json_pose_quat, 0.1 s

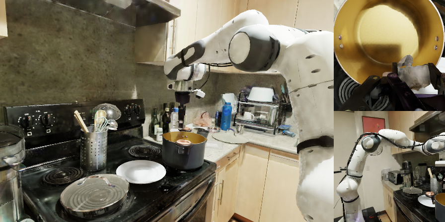R 573 -345 216, -1 -1 -100, -49 87 -1, 48. Camera 86 464 441, 57 -80 -17, -81 -59 6
{"arm": {"position": [0.573, -0.345, 0.216], "rotation": [0.007, 0.252, -0.968, 0.005], "gripper": 0.048}}

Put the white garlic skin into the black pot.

{"arm": {"position": [0.588, -0.370, 0.196], "rotation": [0.001, 0.265, -0.964, -0.001], "gripper": 0.008}}
